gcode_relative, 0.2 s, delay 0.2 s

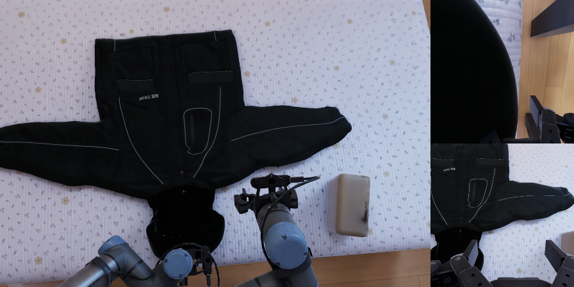R 370 -366 427, 49 -1 -87, 1 -100 1, 87. L 203 -131 33, -1 1 -100, -100 -2 1, 52. Camera 221 -215 1497, 25 -4 -97, -8 -100 2

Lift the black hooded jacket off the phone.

T2 G91 G1 X-0.2 Y-0.2 Z-2.0 A0.0 B0.0 C0.0 S52.2
